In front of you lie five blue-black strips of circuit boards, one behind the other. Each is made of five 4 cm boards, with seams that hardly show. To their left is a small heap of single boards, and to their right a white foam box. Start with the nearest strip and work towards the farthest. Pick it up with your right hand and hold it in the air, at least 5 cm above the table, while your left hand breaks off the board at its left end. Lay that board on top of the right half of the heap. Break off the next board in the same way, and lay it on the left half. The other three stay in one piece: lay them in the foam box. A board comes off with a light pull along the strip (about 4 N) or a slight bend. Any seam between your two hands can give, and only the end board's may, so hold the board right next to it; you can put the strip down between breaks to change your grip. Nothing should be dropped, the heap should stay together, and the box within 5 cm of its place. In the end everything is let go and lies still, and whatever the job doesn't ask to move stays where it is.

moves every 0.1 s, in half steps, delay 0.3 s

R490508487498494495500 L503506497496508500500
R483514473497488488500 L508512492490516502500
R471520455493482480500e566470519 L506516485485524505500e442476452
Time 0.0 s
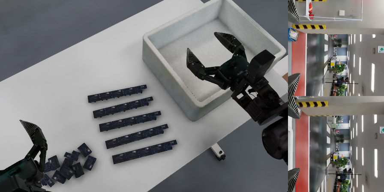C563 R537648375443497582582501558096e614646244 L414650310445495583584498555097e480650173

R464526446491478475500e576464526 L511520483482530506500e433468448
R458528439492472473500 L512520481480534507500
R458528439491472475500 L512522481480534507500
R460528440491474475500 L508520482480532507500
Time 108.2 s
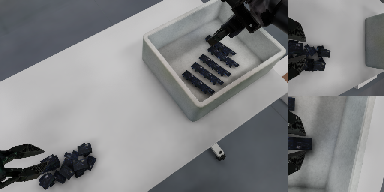C563 R564702413468590528568501573036e598605321 L435685298561568540554500416032e427618195

R506502500
hold
hold
hold
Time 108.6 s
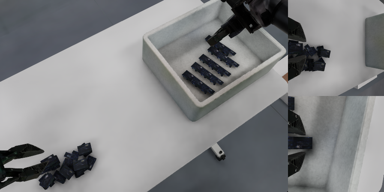C563 R564702413469590529568501573037e598605321 L435685298561568540554500416032e427618195

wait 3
R500488500 L498494499
R500474500 L496488498
R499450502 L495480496500500500510
R498430504 L495478496500500500510
R497420507 L495478496500500500515
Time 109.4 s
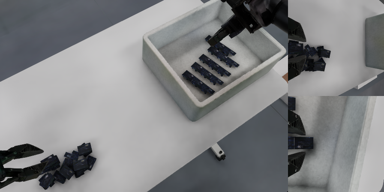C563 R565701412470591528569500573037e600604321 L434684297561568540555500416032e427617195

R495418507 L495478496500500500511
R494424504 L497480497500500500507
R496428505 L497482497500500500509
R496436505 L499486497500502500507
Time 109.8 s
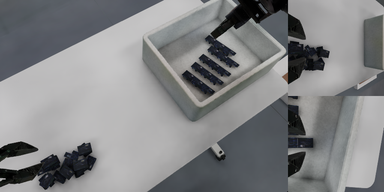C563 R565687412470591528569500573037e606599321 L433680297561568540555500416046e426616193

R496444505 L499488497500502500506
R495456502 L499490497
R497468503 L499492497
R497474503 L501494498501500498505
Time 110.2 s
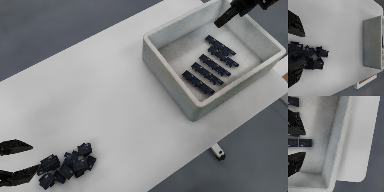C563 R565675413470591529569500573037e609594322 L432678296561569540555500416054e425614192

R499476502 L501494498
R499478502 L502496496
R499480502 L502498496
R499482502 L502496496
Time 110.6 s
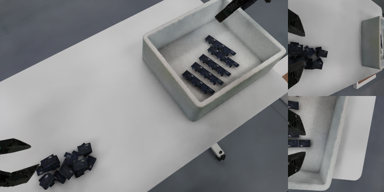C563 R565670413469591529569500573037e610592322 L432676296561568541555501416058e425614192

R499482502 L501496498
R499482502 L501496498
R499488502
R499494502
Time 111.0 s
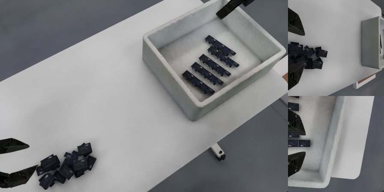C563 R565667413469591529569500573037e610591322 L431676296561568540555500416059e424614192

hold
hold
hold
hold
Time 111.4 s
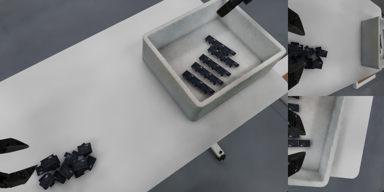C563 R565666413469591529569500573037e611590322 L431675296561568540555500416059e424613191

hold
hold
hold
hold
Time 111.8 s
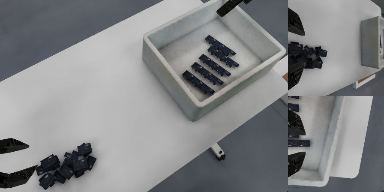C563 R565665413469591529569500573037e611590322 L432675296561568540555500416059e424613191

hold
hold
hold
hold
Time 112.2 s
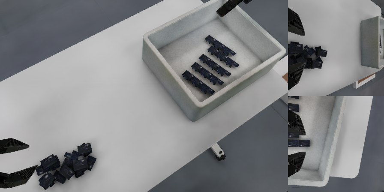C563 R565665413469591529569500573037e611590322 L432675296561568540555500416059e424613191

hold
hold
hold
hold
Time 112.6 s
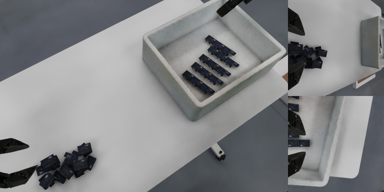C563 R565665413469591529569500573037e611590322 L432675296561568540555500416059e424613191

done
